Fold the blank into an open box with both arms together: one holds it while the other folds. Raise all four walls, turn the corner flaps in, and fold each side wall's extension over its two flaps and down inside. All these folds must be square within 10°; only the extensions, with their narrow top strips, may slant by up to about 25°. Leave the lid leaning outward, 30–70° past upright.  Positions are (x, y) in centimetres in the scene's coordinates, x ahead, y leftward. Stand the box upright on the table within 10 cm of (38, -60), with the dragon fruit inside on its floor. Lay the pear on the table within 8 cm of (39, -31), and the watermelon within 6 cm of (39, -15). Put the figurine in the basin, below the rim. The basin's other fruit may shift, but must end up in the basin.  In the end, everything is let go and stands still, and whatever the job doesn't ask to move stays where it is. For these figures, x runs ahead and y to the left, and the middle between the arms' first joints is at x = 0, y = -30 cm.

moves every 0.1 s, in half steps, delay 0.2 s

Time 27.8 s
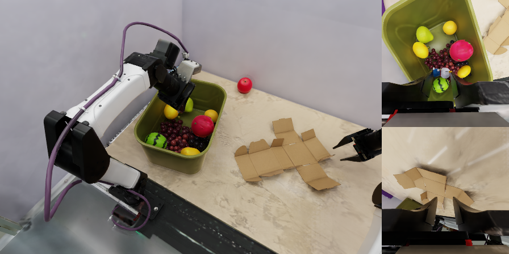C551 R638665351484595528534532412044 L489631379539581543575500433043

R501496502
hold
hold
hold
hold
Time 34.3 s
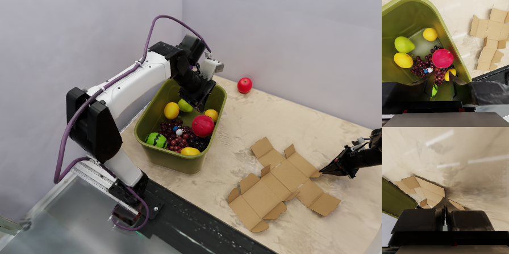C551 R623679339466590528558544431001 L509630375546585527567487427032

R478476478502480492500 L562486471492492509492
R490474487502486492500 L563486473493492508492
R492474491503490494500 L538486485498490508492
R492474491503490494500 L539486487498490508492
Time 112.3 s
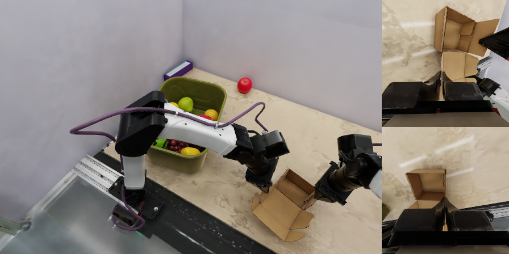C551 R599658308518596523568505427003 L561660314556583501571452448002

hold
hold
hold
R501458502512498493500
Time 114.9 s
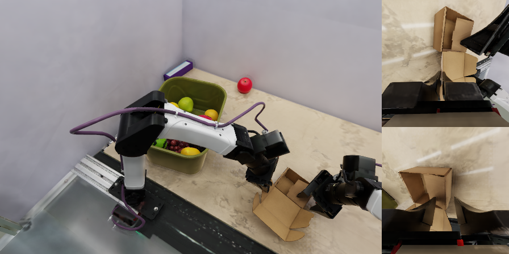C551 R595672309499593536566528430051 L561660315556583502571453448002

R508516514487502485494
R504522502480500486494
R504518495482500489495
R508510491480500486494
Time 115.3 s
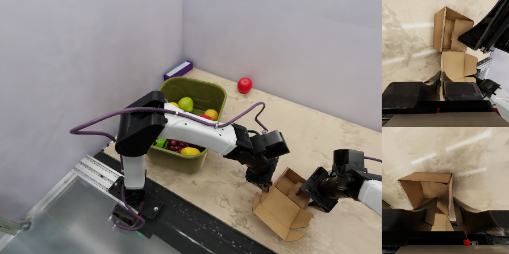C551 R596674312506595532568520429044 L561660315556583502571453448002

R509500488478500482494
R510496485476500479494
R508498486482502485494
R507504484485502490494
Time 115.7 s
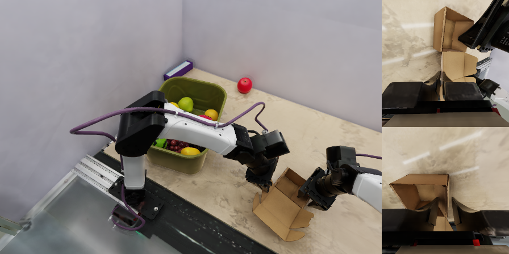C551 R598674312513596523569508428035 L561660315556583502571453448002

R504506484490502494494
R503506489492502498494
R500504493495500499494
R499504494495500499494
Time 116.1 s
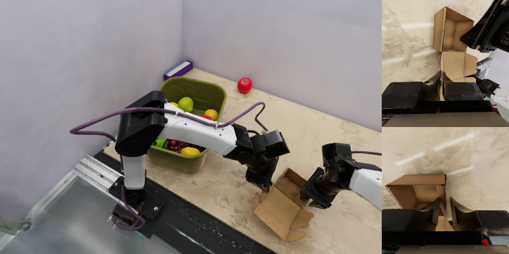C551 R598674311517597520569503428029 L561660315556583502571453448002

R500504496495500499494
R499502498497500499494
R498502501497500499494
R500500500500500500494
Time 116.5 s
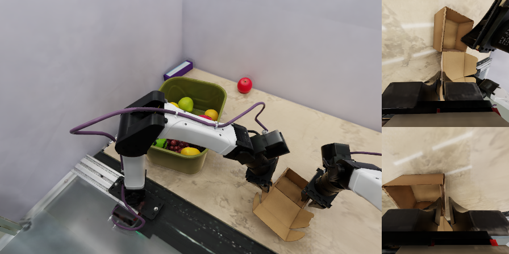C551 R598675310517597518569501427019 L561660315556583502571453448002

R500500500500500500494
R502500499500500500494
R502500499500500500495
R502500499500500500495
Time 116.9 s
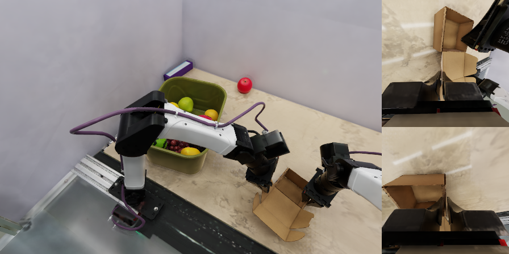C551 R598675310517597517569501427012 L561660314556583501571452448002

R502500499500500500495
R500500500500500500495
R500500500500500500495
R498500501501500502495
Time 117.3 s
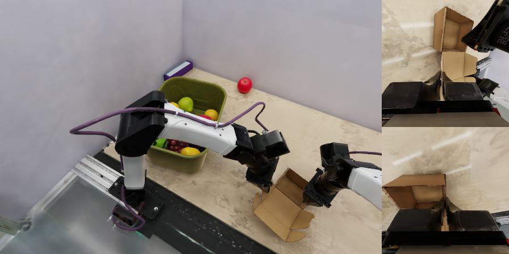C551 R598675310518597517569500427006 L562660314557582501571452448002

R498500501501500502507
hold
hold
hold
hold
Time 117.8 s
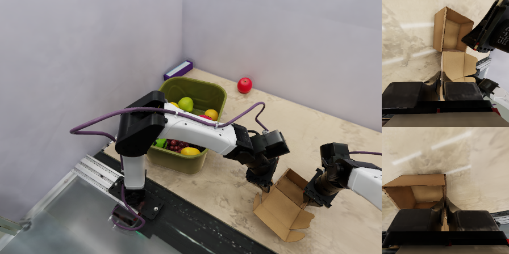C551 R598675310518597517569500427006 L562660314557582501571452448002

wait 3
R498500501501500502514 L498502501500500500520
R498500501500500500513 L498502501500500500520
R498500501500500500510 L498500501500500500516
hold
hold
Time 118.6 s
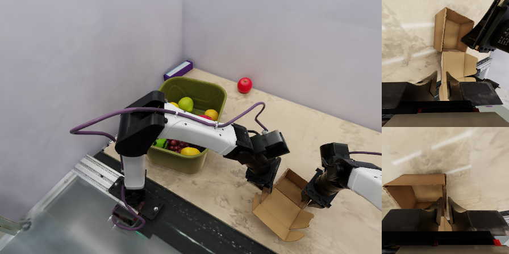C551 R598675310517597517569500427019 L561660314556583502571453448020

hold
hold
R500466500 L480464502499502498512
R500434500 L459426505499502498512
R500404496505502501500 L441404518506514499518
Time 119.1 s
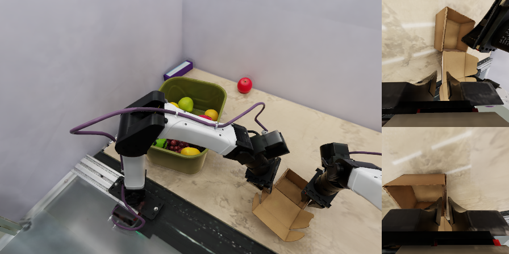C551 R598675310517597517569500427019 L561660314556583502572453448022

R499390489511502503500 L436390532514526497511
R494392469521508509509 L439400551521538497518
R489400456529512514509 L441418559525548499511
R486412448536516519513 L440432560527554503517
